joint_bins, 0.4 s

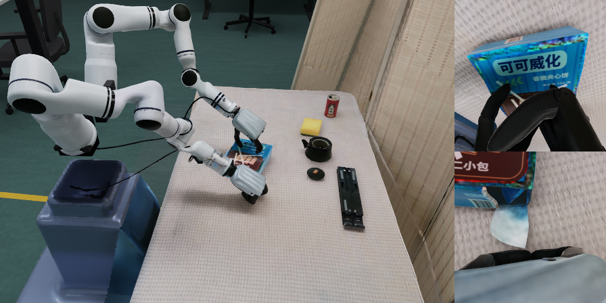R joints 99 -124 8 -42 34 63 -43, 475 -11 -1, 12 42 -90, 96 -27 1, 0, tips -6 102 109, -22 109 142, -28 76 93, -40 83 74, -56 82 64. L joints -58 -80 -10 -91 30 42 61, 463 162 62, -11 -20 -97, 87 -49 0, 55, tips 25 85 130, 39 129 146, 35 79 83, 45 82 66, 66 81 64. Camera 428 -874 854, -3 79 -62, 100 4 0

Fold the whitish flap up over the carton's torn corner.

134 126 133 135 133 127 120 0 128 128 128 128 128 128 128 128 128 128 128 128 128 128 128 128 128 128 128 128 128 128 152 128 128 128 128 128 128 128 128 128 128 128 128 128 128 128
